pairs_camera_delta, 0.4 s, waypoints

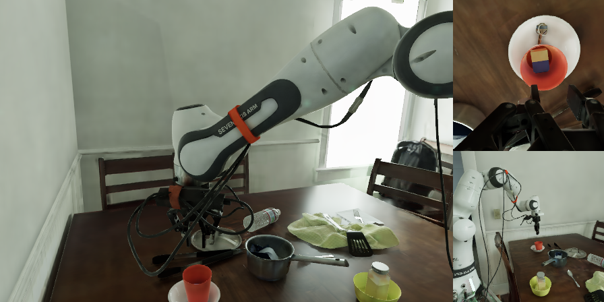R -77 232 762, 2 96 28, -99 -2 14, 37. Camera 578, 3 -98 -22

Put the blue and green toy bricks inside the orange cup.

position x=-1 y=+0 z=-3 rotation rx=-0.5 ry=-0.2 rz=+0.7 grip=+1
